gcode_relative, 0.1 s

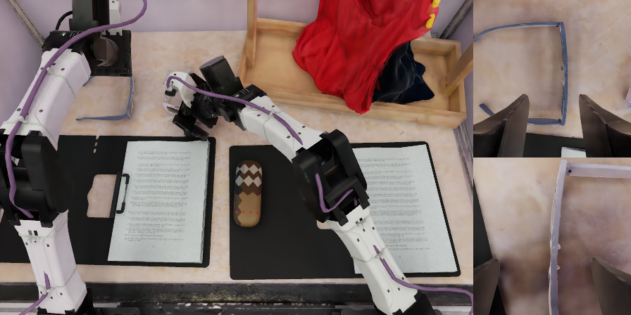R 490 122 23, 25 74 -63, 96 -27 7, 84. L 557 291 137, 62 10 -78, 3 -99 -11, 46. Camera 3 -17 841, 41 3 -91, 1 -100 -3

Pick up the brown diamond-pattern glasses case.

T1 G91 G1 X-3.4 Y-2.5 Z14.8 A0.4 B0.2 C0.2 S87.0
T2 G91 G1 X0.0 Y0.0 Z0.0 A0.0 B0.0 C0.0 S46.3
